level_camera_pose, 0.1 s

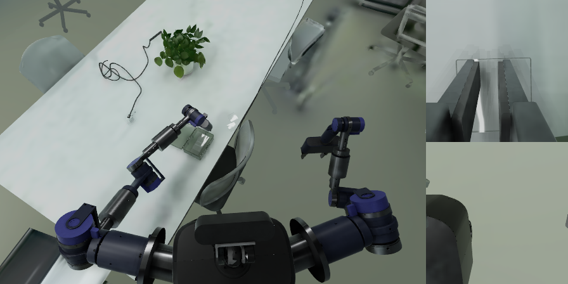R 474 1168 539, 1 100 2, 100 -1 5, 90. L -81 1268 789, 22 93 29, 81 0 -59, 11. Camera 1286, -2 88 47, 100 2 0
R619792385501600502600499505090 L480817447522593529581500441011

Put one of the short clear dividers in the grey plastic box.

R619792384501600502600499505090 L480817447522593529581500441010
